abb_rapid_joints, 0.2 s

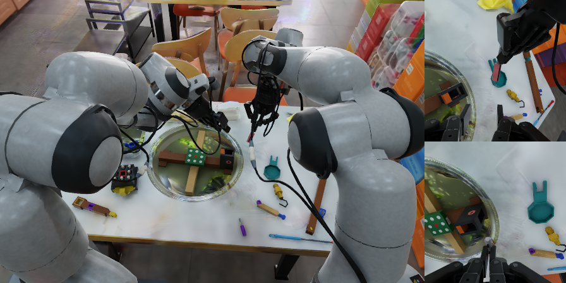R joints 20 27 -12 -93 22 101 22, 576 -103 189, -32 21 -92, -37 -93 -9, 7. L joints -20 4 4 -127 -53 131 51, 525 12 230, 4 -63 -77, -51 -68 53, 39. Camera -120 -2 952, 63 5 -78, 8 -100 0
T_ROB_R: MoveAbsJ [20.3,27.3,-12.3,-92.8,21.7,101.2,21.5], vmax, fine, tool0;
T_ROB_R: g_MoveTo 6.7;
T_ROB_L: MoveAbsJ [-19.6,4.3,4.2,-127.0,-52.9,131.2,50.7], vmax, fine, tool0;
T_ROB_L: g_MoveTo 39.4;

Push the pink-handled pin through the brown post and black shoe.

T_ROB_R: g_MoveTo 0.0;
T_ROB_L: MoveAbsJ [-20.1,8.9,2.8,-121.9,-54.6,130.7,58.3], vmax, fine, tool0;
T_ROB_L: g_MoveTo 39.7;
